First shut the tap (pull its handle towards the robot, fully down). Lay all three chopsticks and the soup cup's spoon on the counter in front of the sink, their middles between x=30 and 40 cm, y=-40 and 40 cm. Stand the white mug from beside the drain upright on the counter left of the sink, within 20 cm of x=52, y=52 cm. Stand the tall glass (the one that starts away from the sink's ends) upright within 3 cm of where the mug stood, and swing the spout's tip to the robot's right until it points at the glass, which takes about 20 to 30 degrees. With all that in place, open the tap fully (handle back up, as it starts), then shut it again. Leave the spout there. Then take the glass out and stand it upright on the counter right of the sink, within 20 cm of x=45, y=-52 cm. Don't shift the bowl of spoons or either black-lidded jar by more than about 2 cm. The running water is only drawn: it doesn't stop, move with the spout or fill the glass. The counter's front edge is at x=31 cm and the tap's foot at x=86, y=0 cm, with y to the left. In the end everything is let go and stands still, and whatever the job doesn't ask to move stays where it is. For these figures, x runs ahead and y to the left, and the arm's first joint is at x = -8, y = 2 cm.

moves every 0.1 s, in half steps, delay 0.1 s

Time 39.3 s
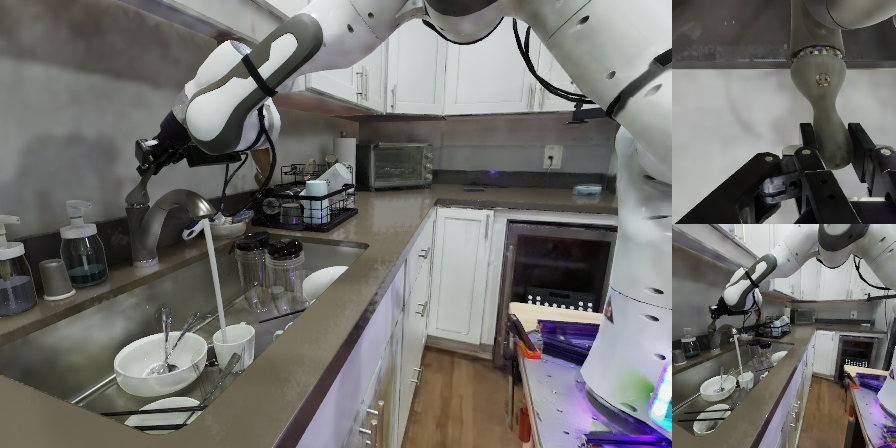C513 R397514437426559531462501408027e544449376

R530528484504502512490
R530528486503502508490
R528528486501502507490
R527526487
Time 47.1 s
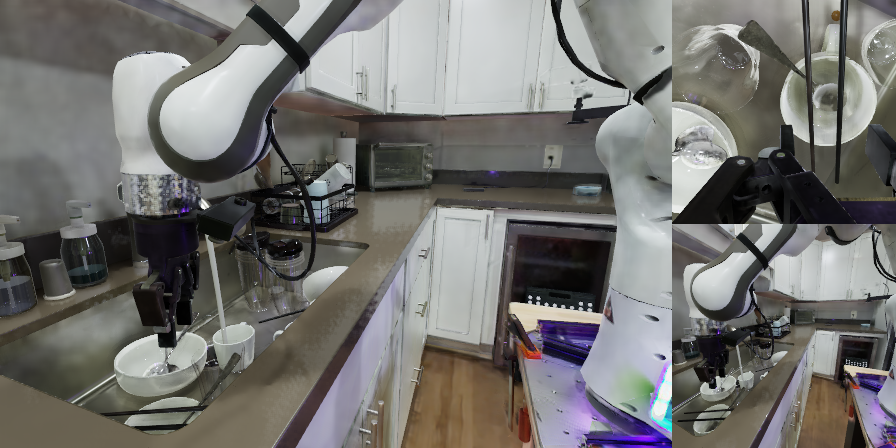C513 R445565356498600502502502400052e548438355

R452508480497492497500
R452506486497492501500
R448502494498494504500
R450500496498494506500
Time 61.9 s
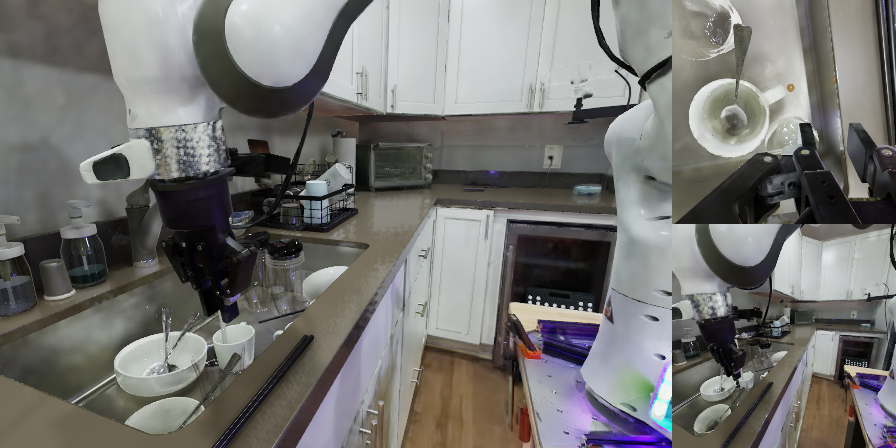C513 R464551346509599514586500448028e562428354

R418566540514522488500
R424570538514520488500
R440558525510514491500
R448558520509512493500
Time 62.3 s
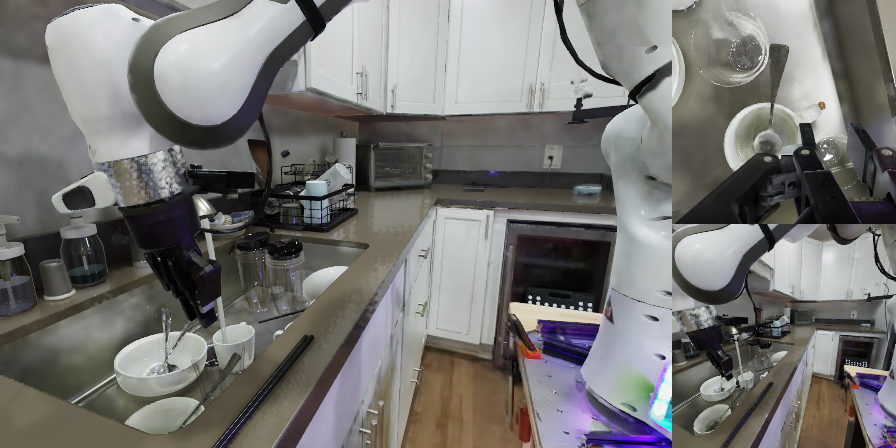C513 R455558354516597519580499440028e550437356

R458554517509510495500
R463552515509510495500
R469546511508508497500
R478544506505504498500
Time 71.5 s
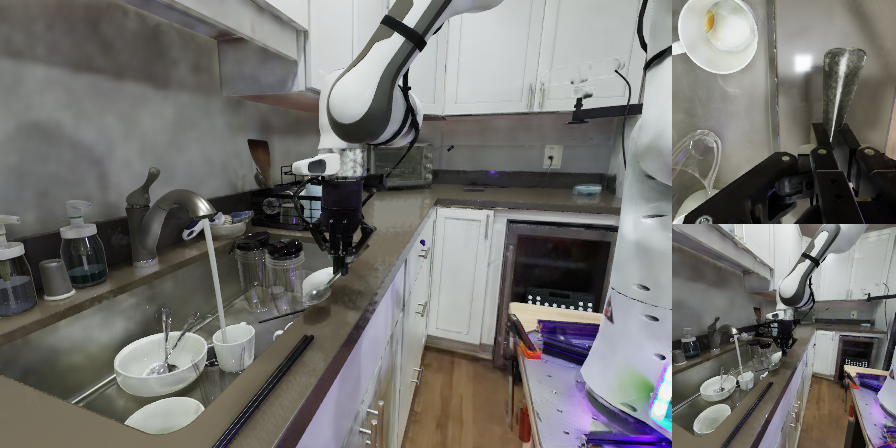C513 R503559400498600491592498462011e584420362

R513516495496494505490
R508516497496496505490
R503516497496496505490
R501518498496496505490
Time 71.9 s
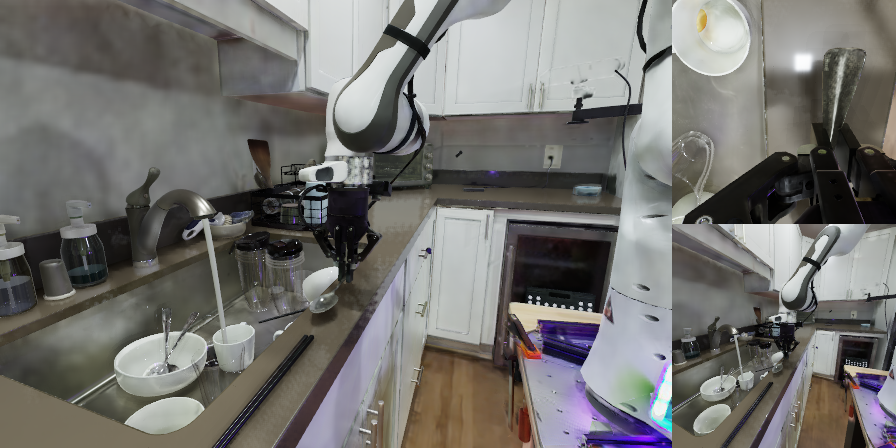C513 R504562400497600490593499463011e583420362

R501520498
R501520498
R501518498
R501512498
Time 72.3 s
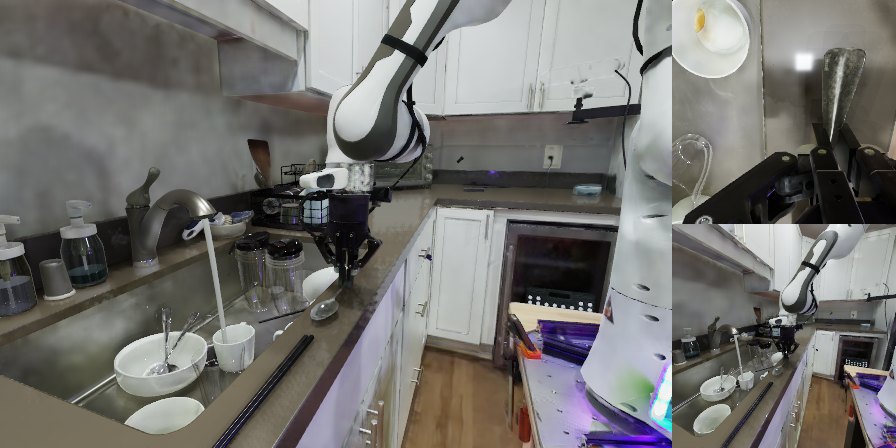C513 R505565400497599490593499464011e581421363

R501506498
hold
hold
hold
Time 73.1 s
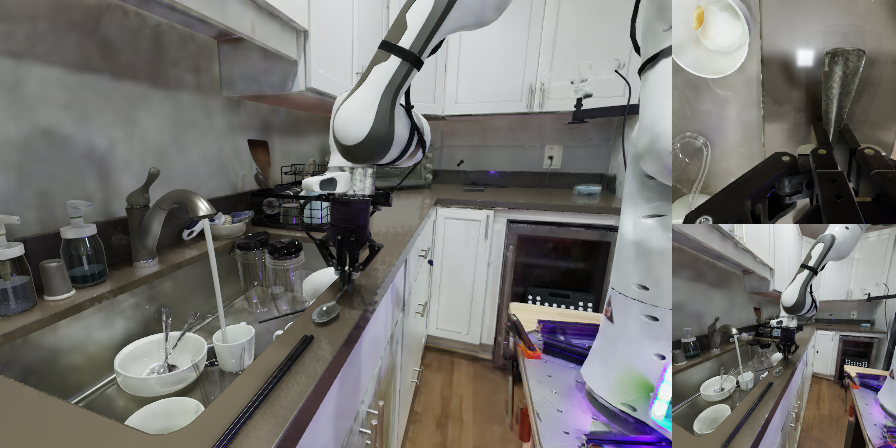C513 R505567400495599489594500465011e580421364

hold
hold
hold
hold
R500500500500502500517
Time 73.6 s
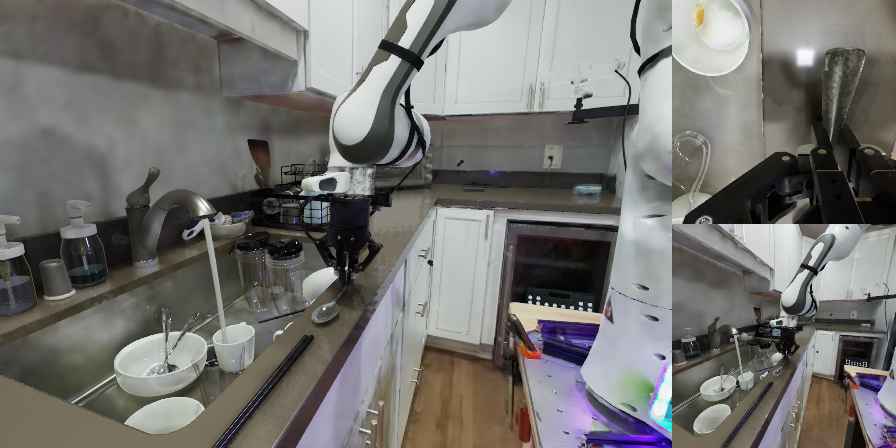C513 R505567400495599489594500465011e580421364

R500500500500502500517
R500496500500502500517
R500494500501500498508
R501466503
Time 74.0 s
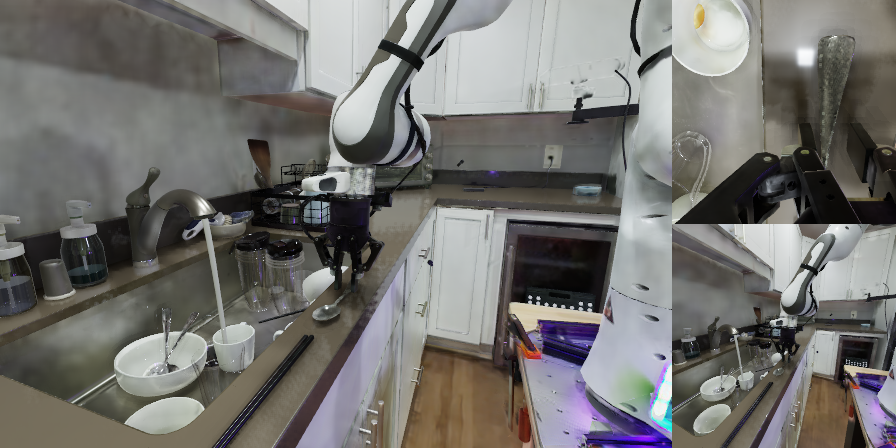C513 R505567400495599489594500465028e581421364

R501440507
R495424528504512495500
R489416547506522492500
R482438570510534487500
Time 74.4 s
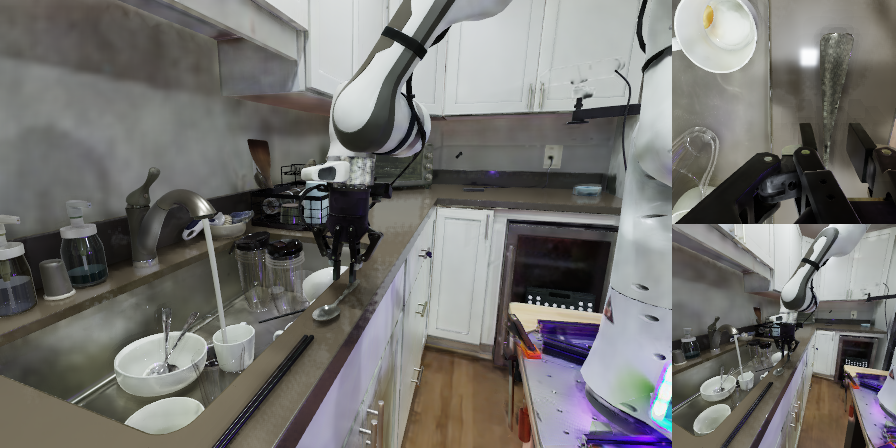C513 R503561401494599490593502463027e583420362

R475464585511540483500
R470492594513542479500
R465512596513544479500
R459524600513544479491
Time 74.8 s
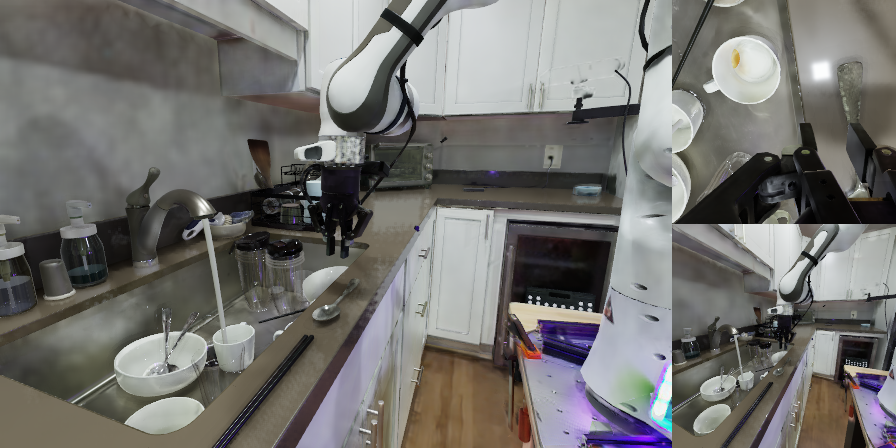C513 R500553412497600496584501446027e584420363

R458530602513544479491
R457534603514546478493
R456536605514546478500
R458544602514546478500
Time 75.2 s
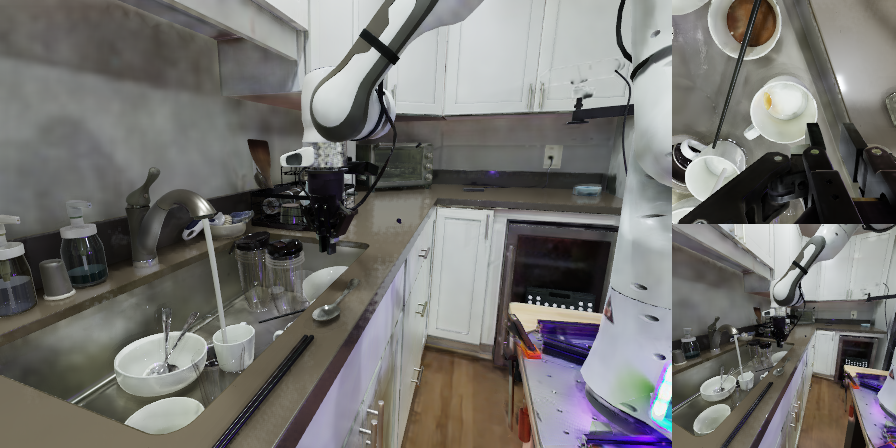C513 R495556425503600502571500429018e576424370

R462552597516544478500
R472546573512532481500
R478550562512528481500
R486548555511524483500
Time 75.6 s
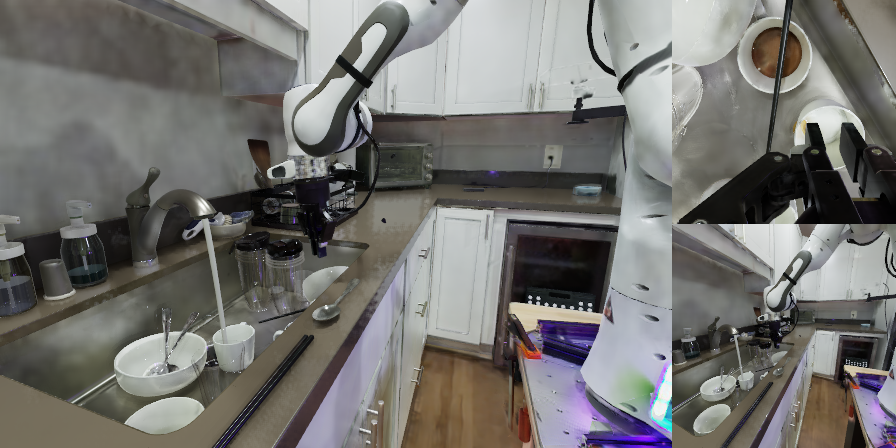C513 R490562435509599505556499417018e567430377

R489546552511524483500
R492538544511518485500
R498534536510512487500
R501530529509508489500
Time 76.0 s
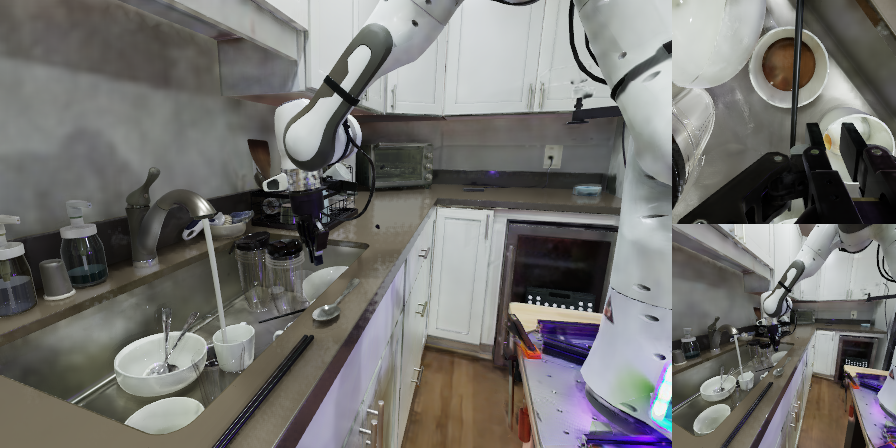C513 R489568440513599506548499412018e561435380

R505526524508506490500
R505524524508504490500
R503524523508504492500
R501524524508502492500
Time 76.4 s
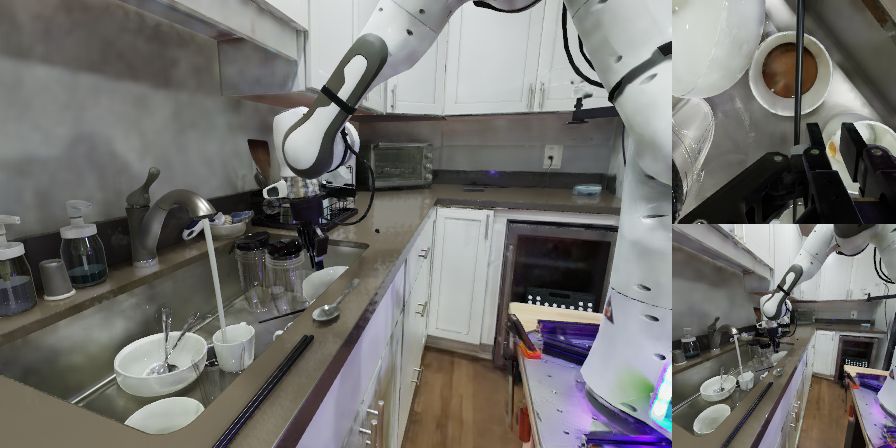C513 R489571440515599506546498411018e560437382

R501526524509502493500
R499522523509502495500
R499516523509502495500
R498512521509502495500
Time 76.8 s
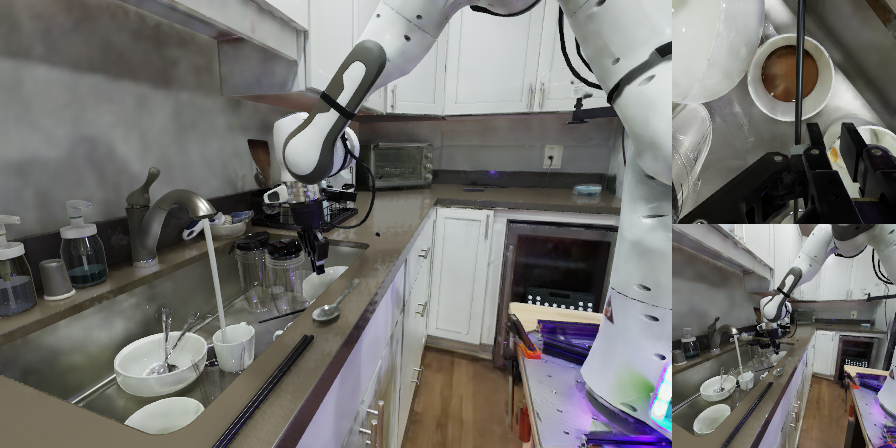C513 R490574441515599505546498411018e559438382

R498508521509502495500
R498506521509502495500
R498506521509502495500
R498508516507502494500
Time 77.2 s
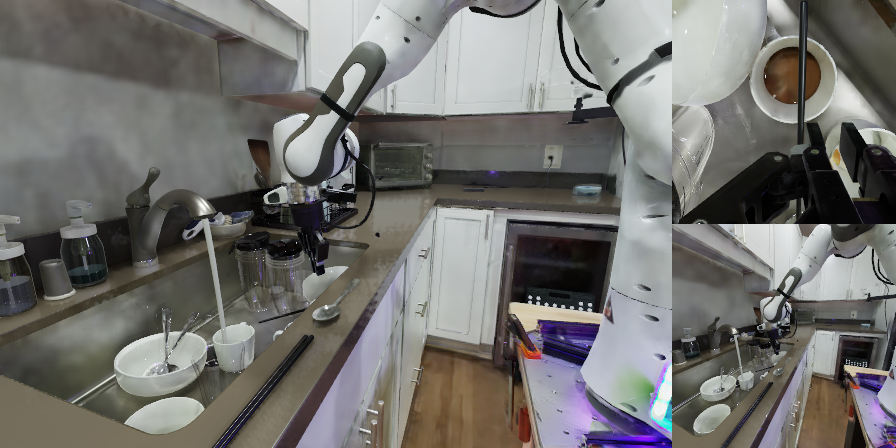C513 R490574442516599507545499411018e558439383

R498506510504502495500
R500504506
hold
R504498500
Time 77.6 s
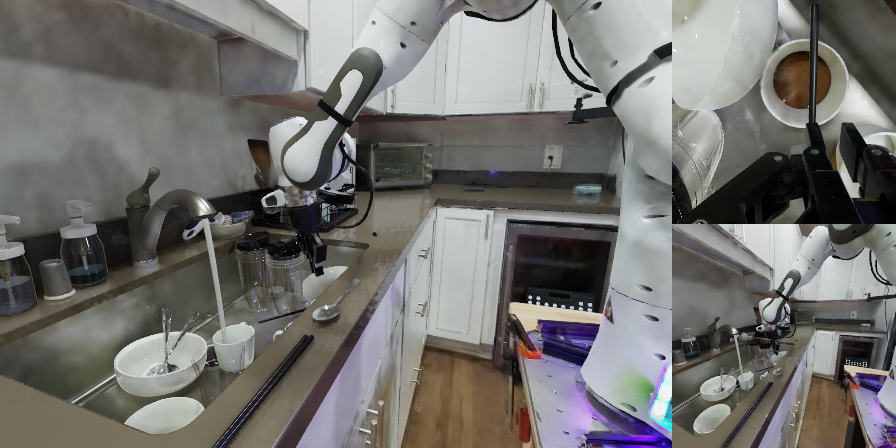C513 R489575443517598509545501410018e556440383

R505496498
R504496495
R503496497
R502496496
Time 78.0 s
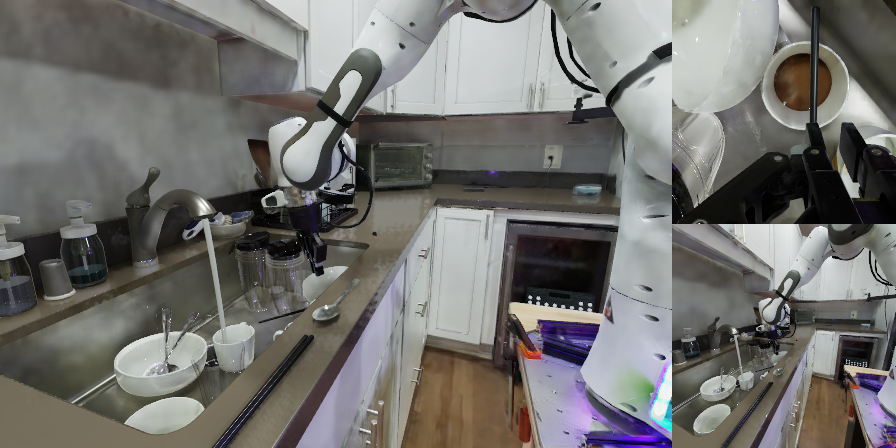C513 R489575444518598509544500410018e556440383

R502496496
R502498496
R502498496
hold
R506518500
R510538502
R515564506
R520584510
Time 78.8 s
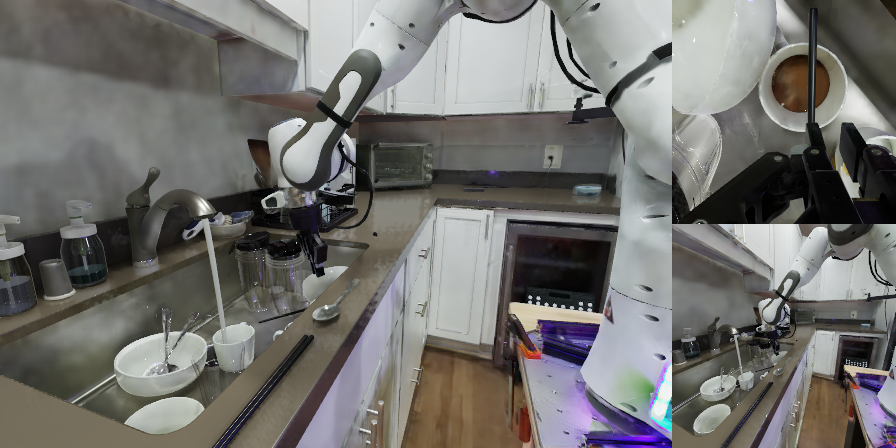C513 R490576443519598509544499410018e556441383

R514572512
R512570514
R508560512
R506554511
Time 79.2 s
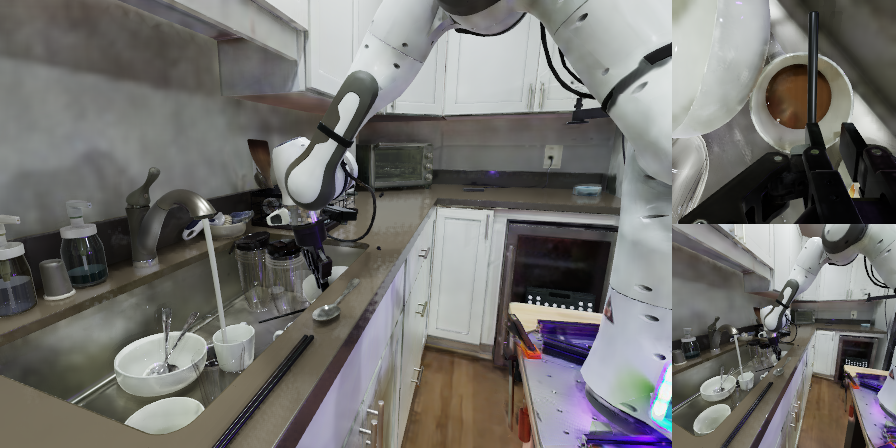C513 R493586444520598508544498410018e553445386

R504546510
R502542512
R502536512
R500534511
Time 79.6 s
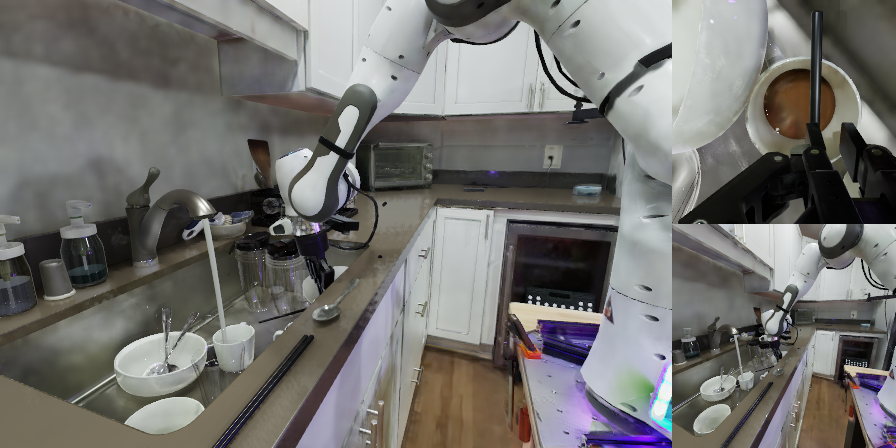C513 R494591444520598508544498410018e551448387

R499532513
R499532513
R499532513
R497528512
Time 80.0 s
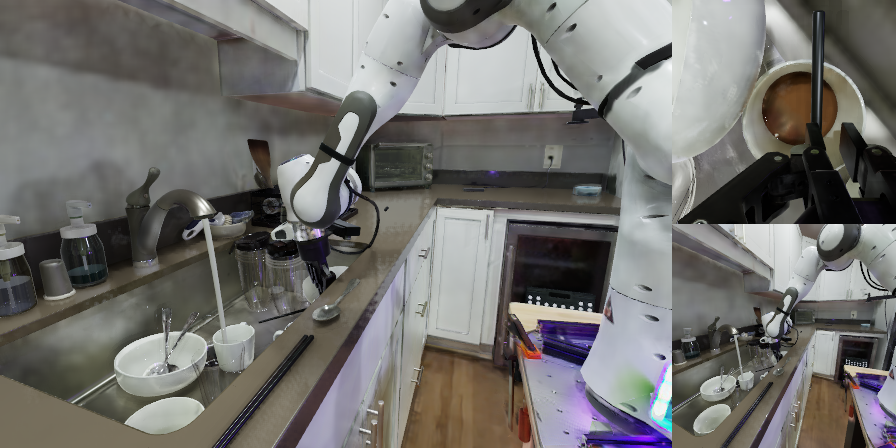C513 R495594444520598508544498410018e550449388

R497524512
R497522512
R496520509
R495516511
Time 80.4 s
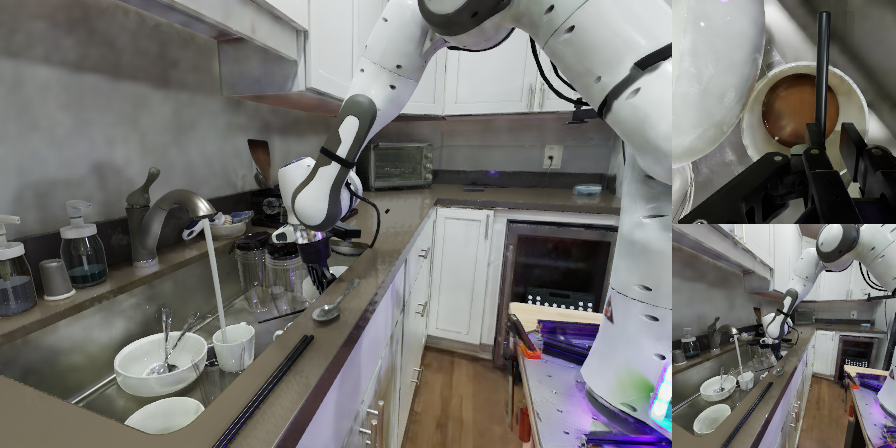C513 R495596444520598508544498410018e550450388

R493514512
R495512511
R497508507
R497504503
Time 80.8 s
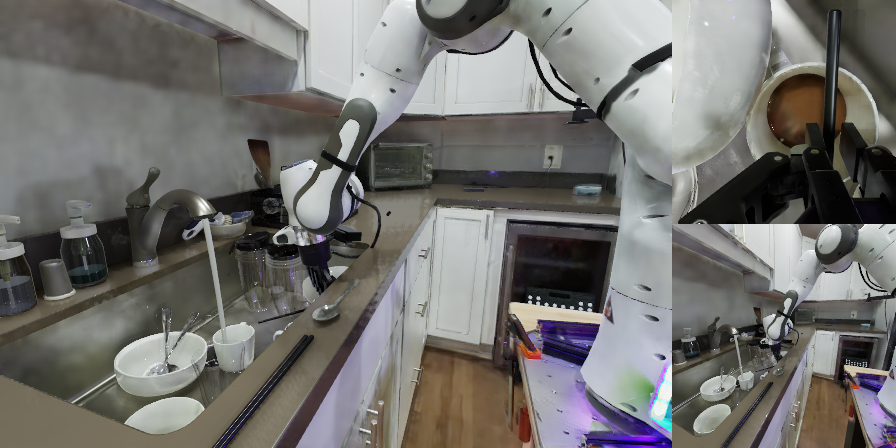C513 R495597446519598509544500410018e550451389

hold
hold
hold
hold
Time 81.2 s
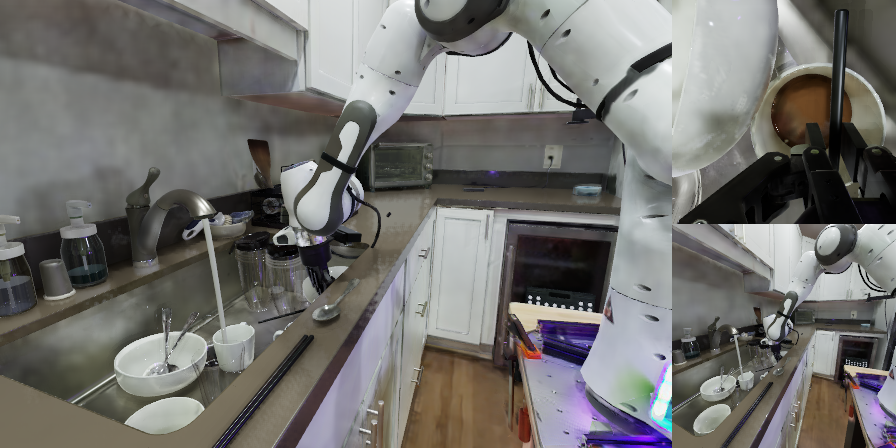C513 R494598446518598509544500410018e550451390

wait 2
R501500498500498500481
R503502499500498500481
R503502499500500500484
R503502499500500500493
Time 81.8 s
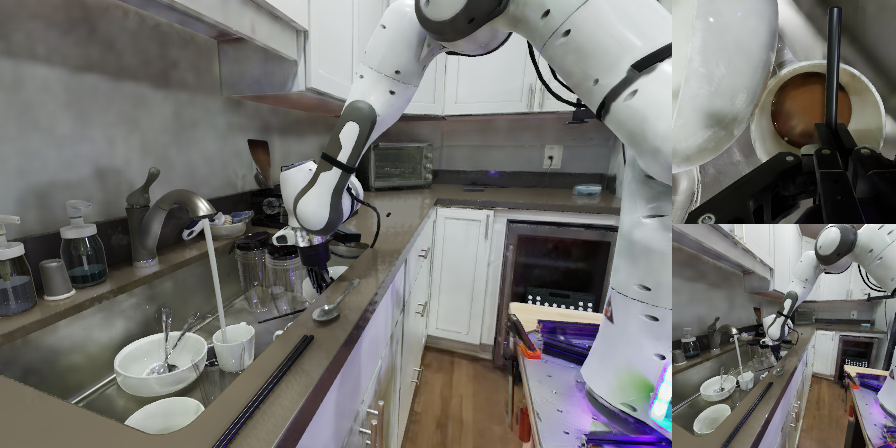C513 R494598446518598509545500411007e550451389

R503502499500500500493
R503502499500500500493
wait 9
R490480492
R478460484
R470418479500494500493
R462378476500488500493
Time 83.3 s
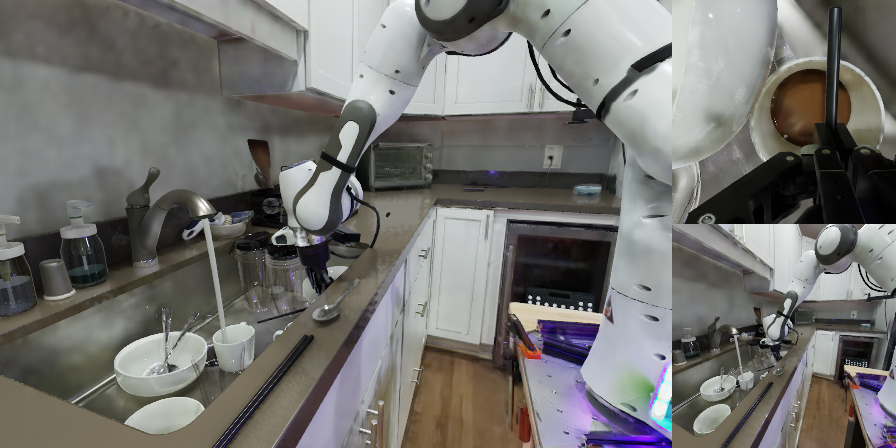C513 R493597445517598509545500411007e550450389

R488344488498474499493
R517328501496462498493
R553342513494454498493
R577362517494454500493
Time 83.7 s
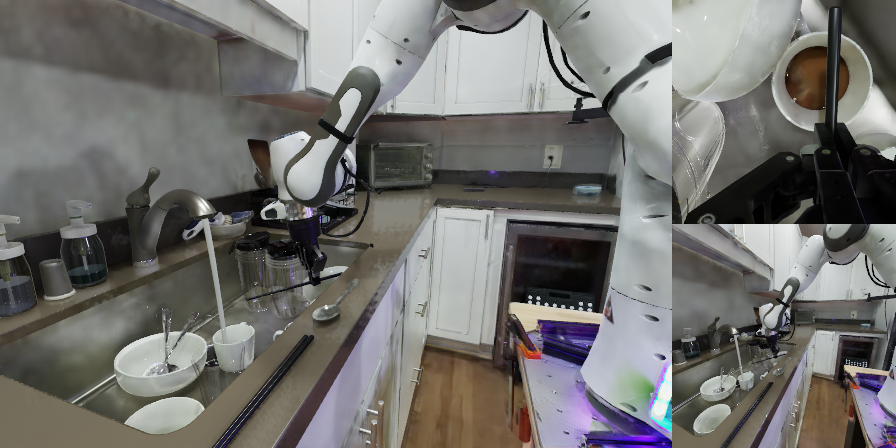C513 R488579446515598512555502417007e555442385

R591392516492456499493
R594414513493458497493
R593434511494460498493
R591444510494460500493
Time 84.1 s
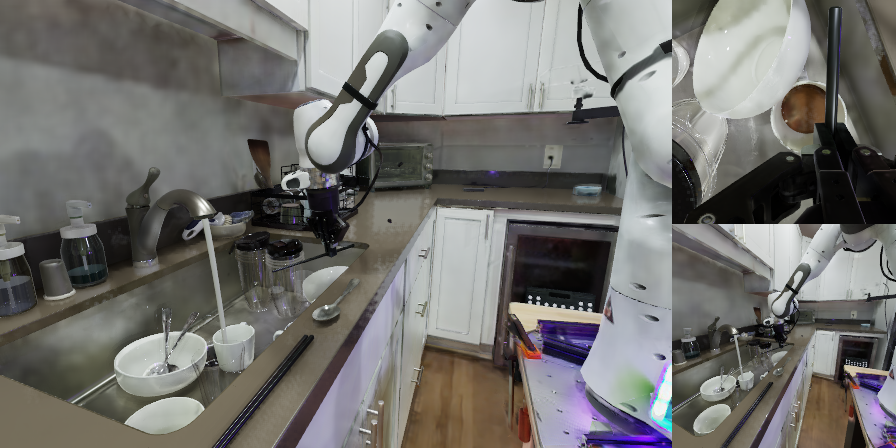C513 R499565451512598513570501429007e567433382

R590448512496462500493
R589450515497462503493
R588452517497462503493
R586456516496462505493
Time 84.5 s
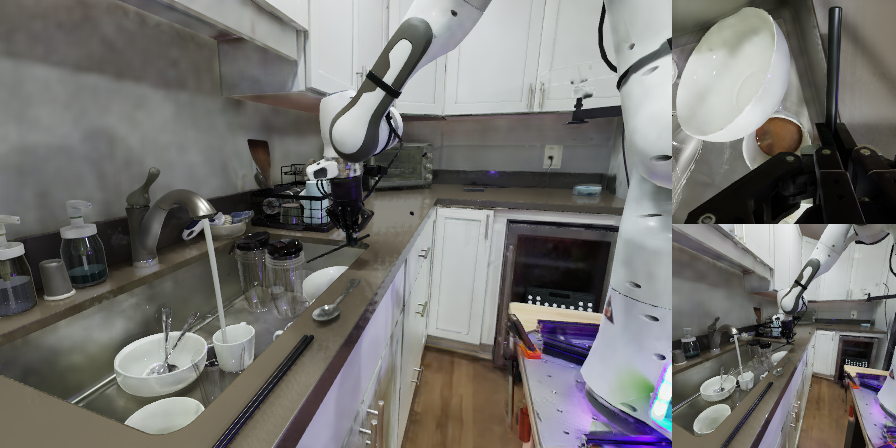C513 R512560456511599513582499442007e575428380

R582474517496462505493
R574490514496466505493
R556498506496474505493
R537510500496480505493
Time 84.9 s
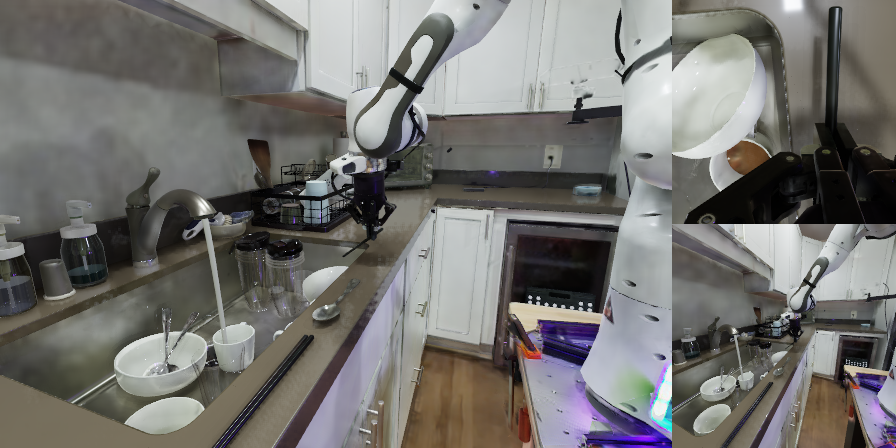C513 R524559461508599514590499457007e581425379

R521514496496486505493
R512516496496490505493
R507512499496492505493
R503512499496494505493
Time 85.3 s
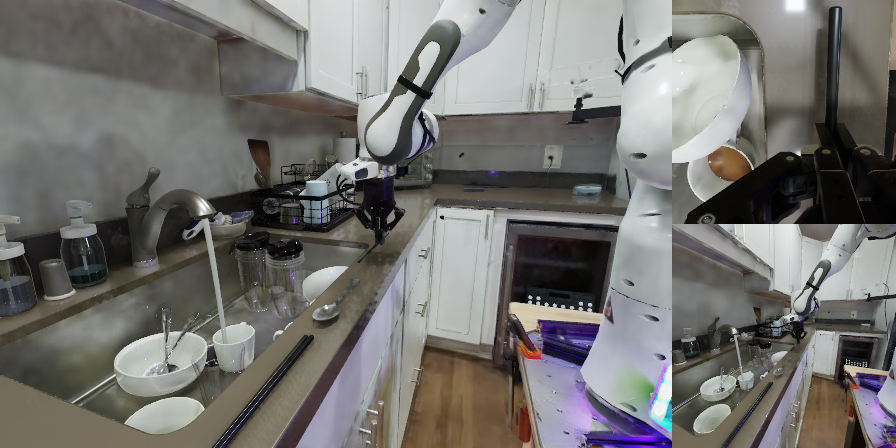C513 R528562461507599514593499462007e582425380

R500512500497496503493
R497514501
R497516501
R497516501
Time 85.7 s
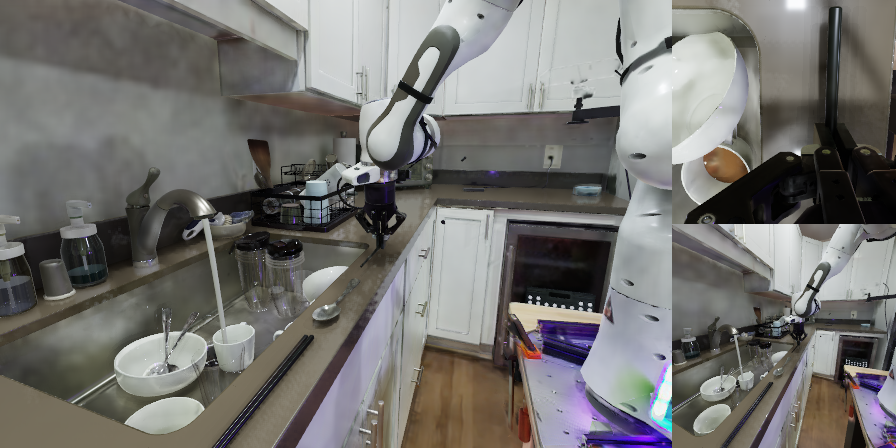C513 R529565460506599514593499463007e581426381

R498514504
R498508504
R498502504
R498496504
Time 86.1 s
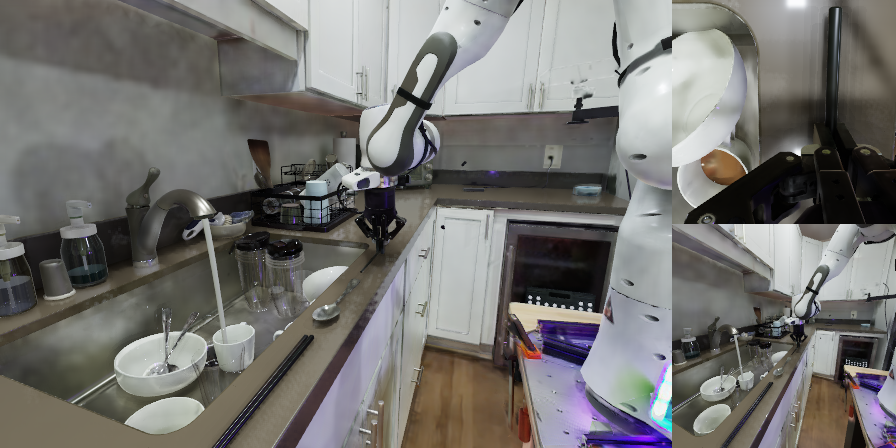C513 R529567460506599513593499463007e580427382

R498494504
R497492503
R497494501
R496494500
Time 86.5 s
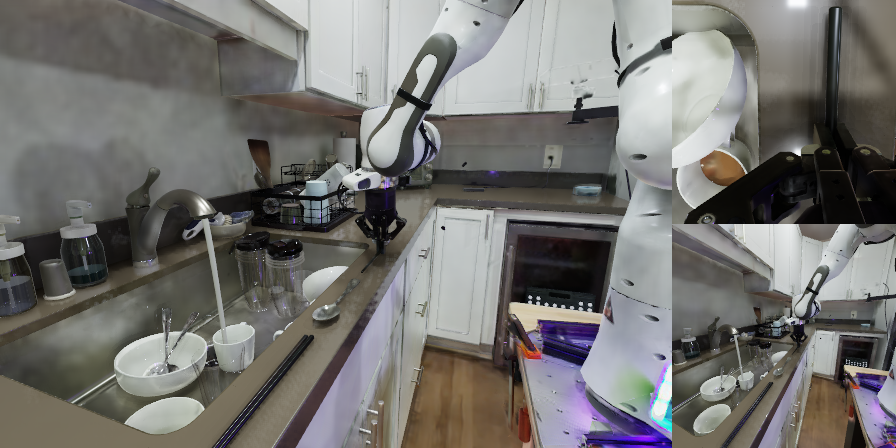C513 R529568461506599513593499464007e580427383

R496494500
R497494501
R498494499
R500496500
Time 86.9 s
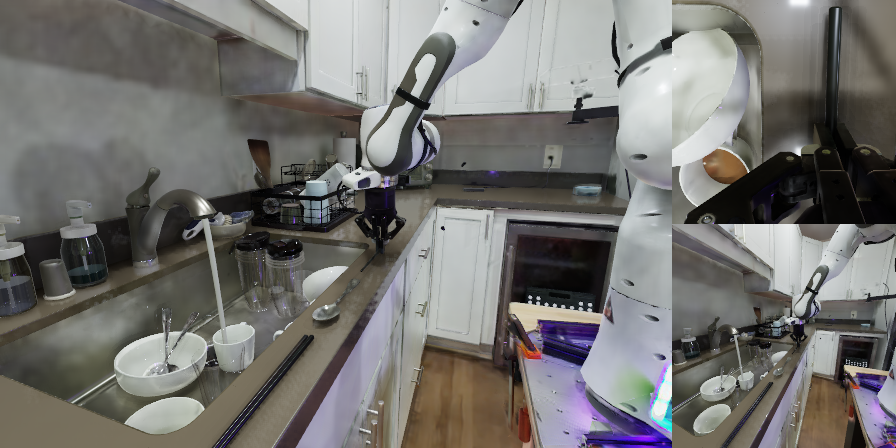C513 R528567461505599513593500464007e580427382

hold
hold
hold
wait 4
R501500498500500500525
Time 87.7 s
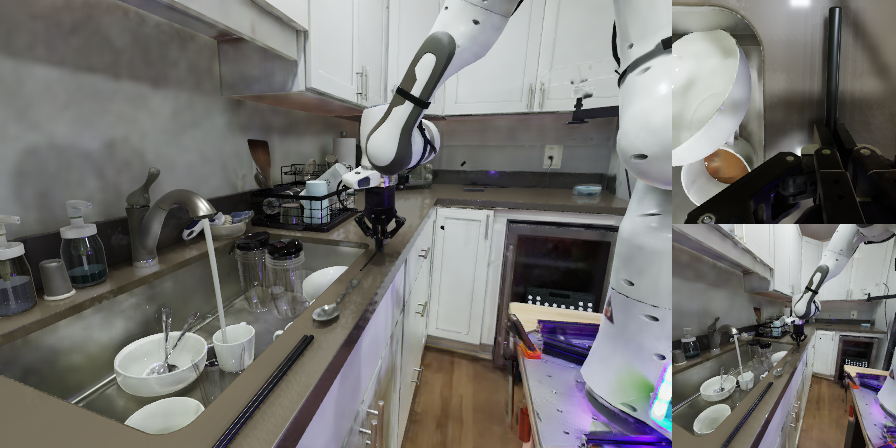C513 R528567461505599513593500464007e580427382

R501502498500500500525
R501498498500500500524
R501494498500500500515
R499468493500500500505
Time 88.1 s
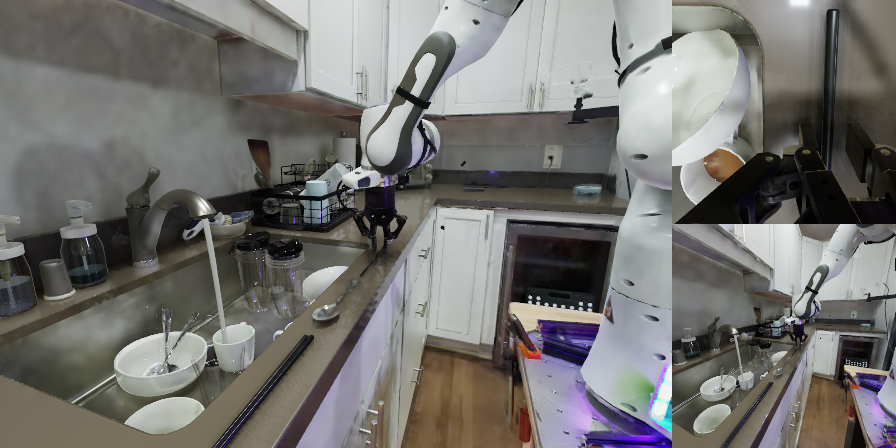C513 R528567461505599513593500464029e580427382

R496444490
R481422477498516504500
R467412465499530508500
R456418456498544510500
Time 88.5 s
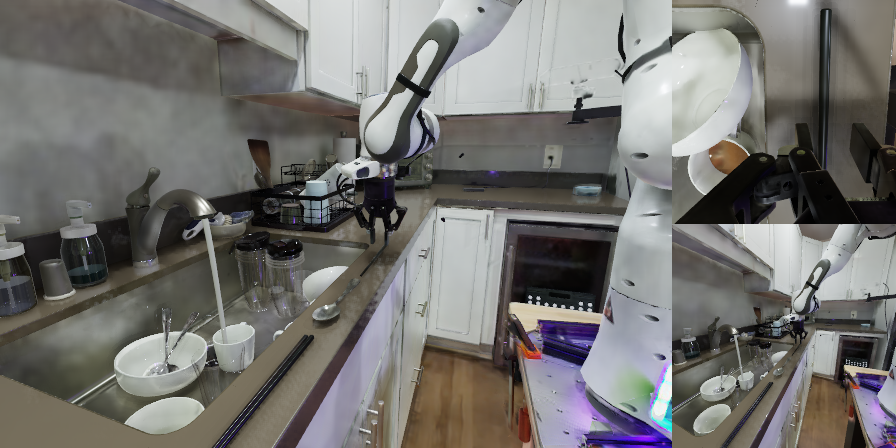C513 R527560460505599512592500461032e582424378

R451430451498552510500
R447446450498554510500
R446456454498556510500
R443468455498558510500
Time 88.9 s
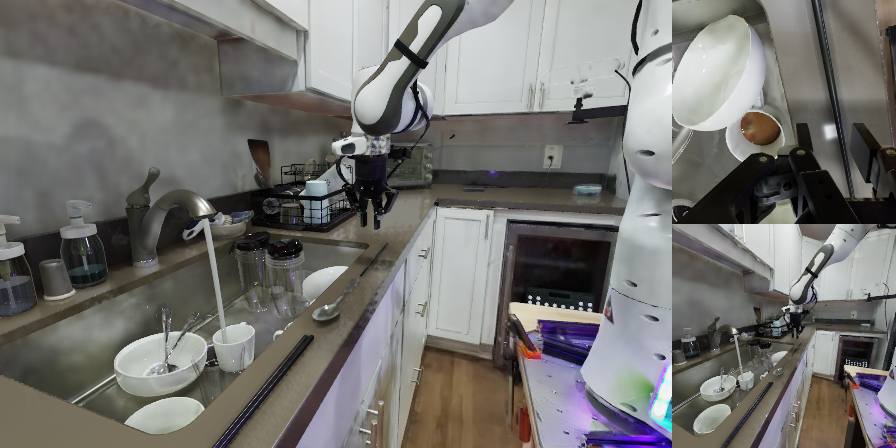C513 R520549452502599510581504441032e586421371

R440474458498558510500
R435484458498560510500
R431492458497560512500
R426498459497560512500
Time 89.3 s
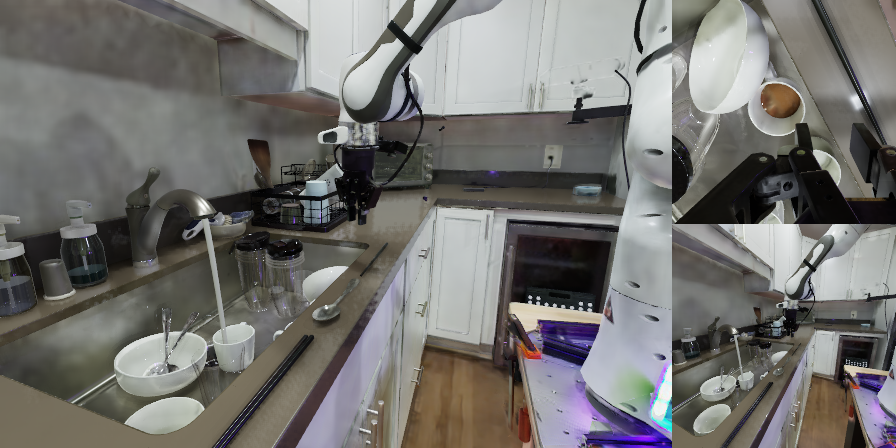C513 R511544445499600509561507421032e586420368

R426504459498558510500
R425512462500558511500
R421520465500558511500
R419530471499560513500
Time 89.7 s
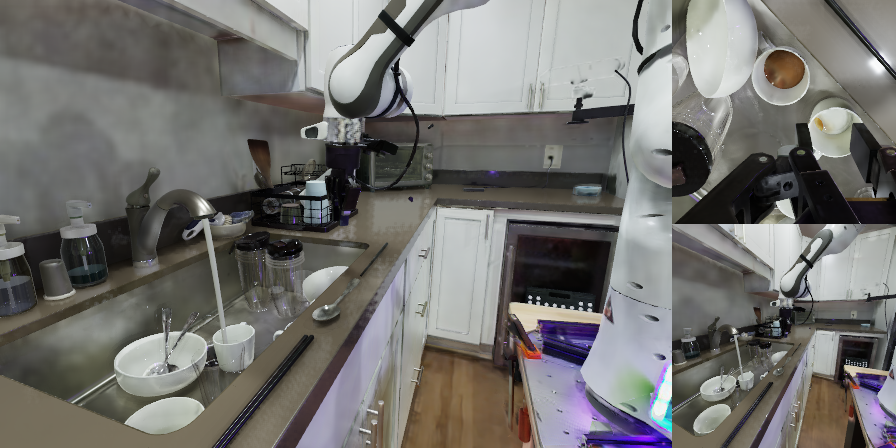C513 R501543437496600508537509407032e584420367

R418538474499560513500
R418546479498560514500
R417552481498558514500
R418558483498558514500
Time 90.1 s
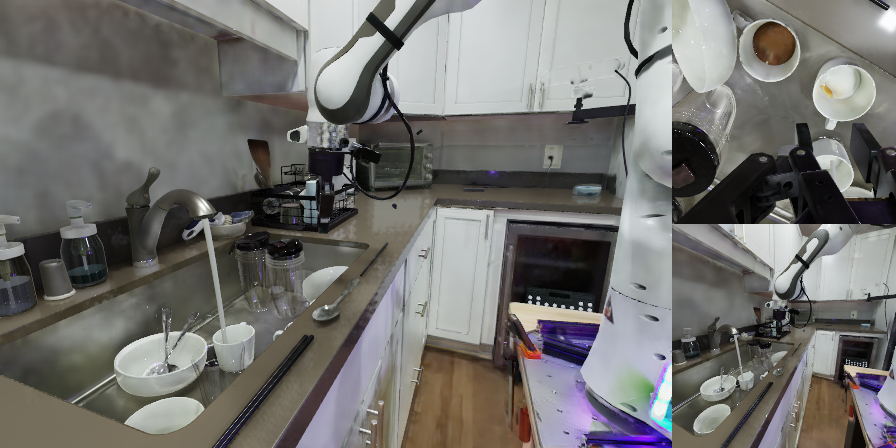C513 R491546431493599508509509401032e580422368

R420564484499558513500
R419568486499558513500
R420572489499558513500
R423574492501558513500
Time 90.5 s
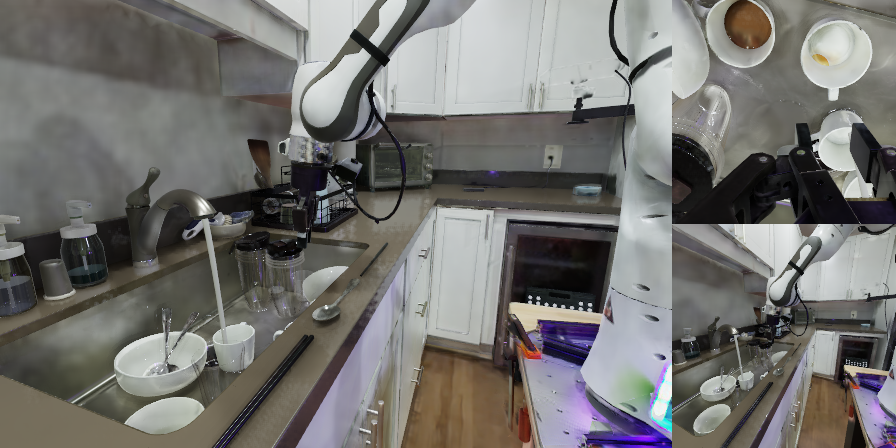C513 R482553426490599508481506402032e573425370

R426576495502558512500
R426578495502558512500
R426578495504558512500
R424578495504556512500
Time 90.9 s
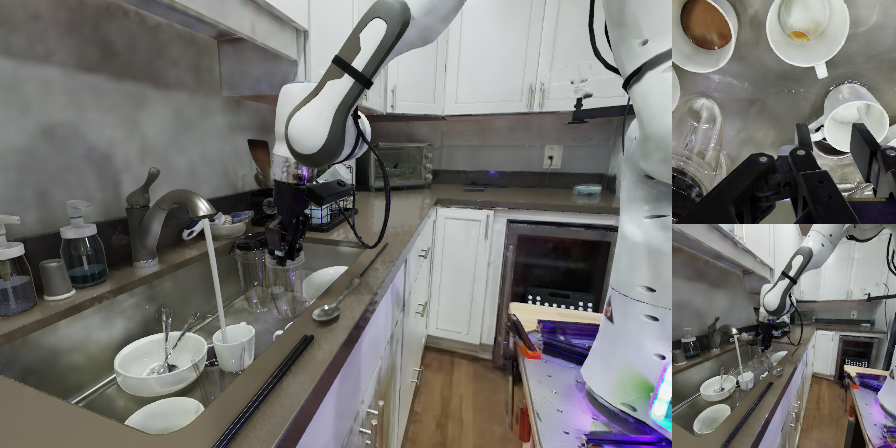C513 R472562422487599510453502412032e565430372

R427576493504556512500
R444560500503540508500
R449558503503534508500
R456554508503530508500
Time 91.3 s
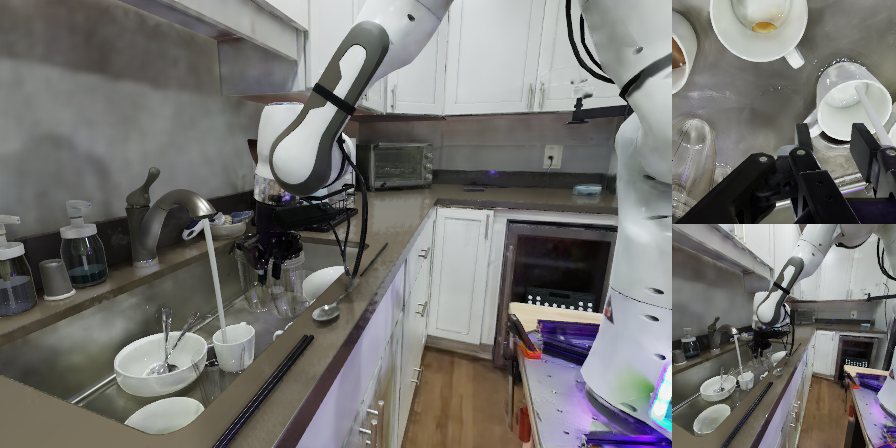C513 R464570418485598512433499426032e556435371

R458554508503530508500
R465548507504522506500
R470548509505516504500
R478546512503510503500
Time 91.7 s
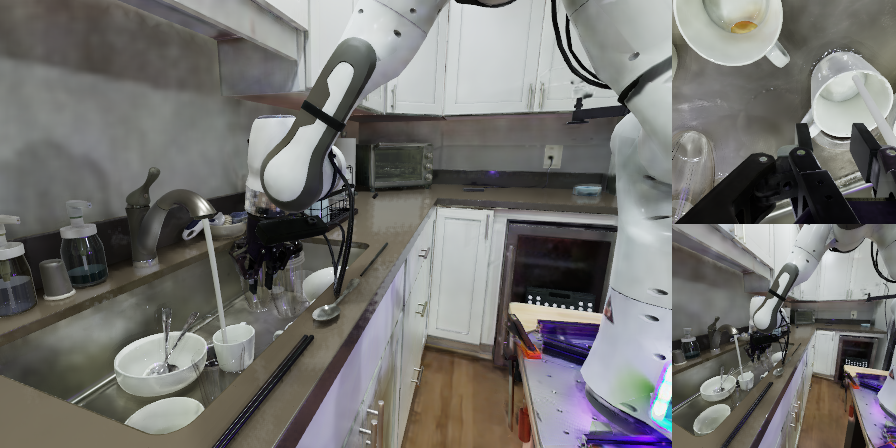C513 R460575418485598514425498434032e551439371

R481542514503506503500
R485540515503504503500
R486540514503504503500
R486538514503504503500
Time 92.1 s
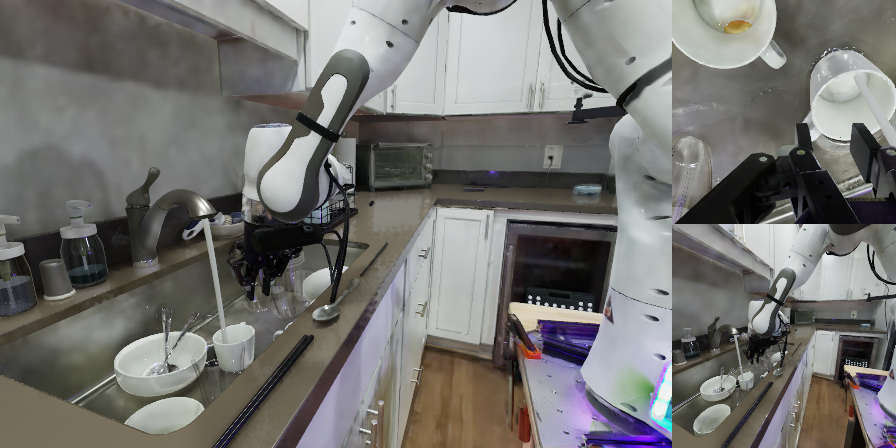C513 R459579418485598515423498436032e549442371

R486540514503504503500
R486534512503504503500
R487528510
R488524508
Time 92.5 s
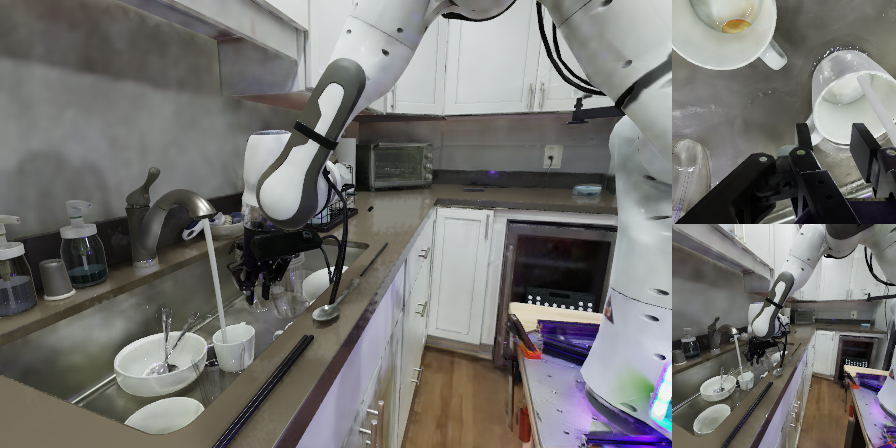C513 R458581419485598515423498436032e547443372

R490520509
R491518507
R493518506
R496514505
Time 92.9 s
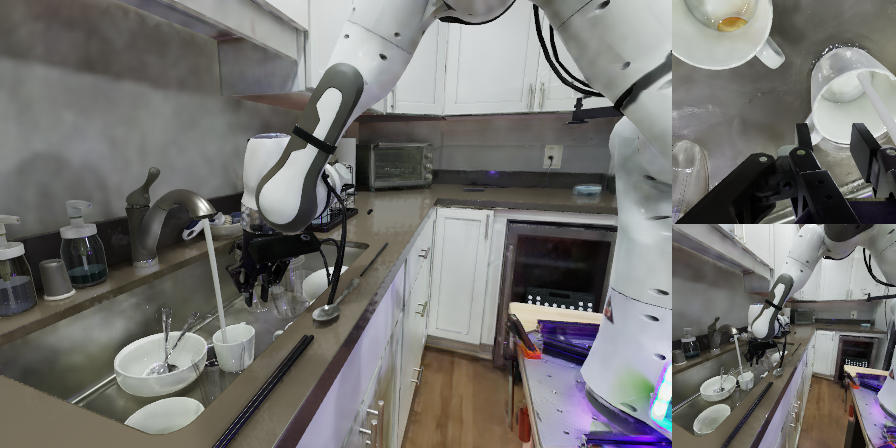C513 R457583419484598515422497437032e546445372

R498506506
R498500504
R499496502
R502496501
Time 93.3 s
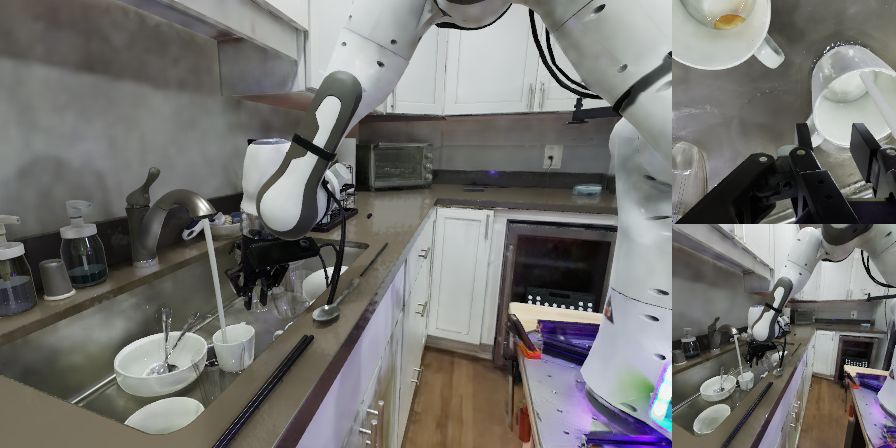C513 R456585420484597516422498437032e545446373

R503498499
R504498500
R503498499
R503498497
R503498497
R503498497
R503498497
R500516500
R497534503
R492556508
R486572512
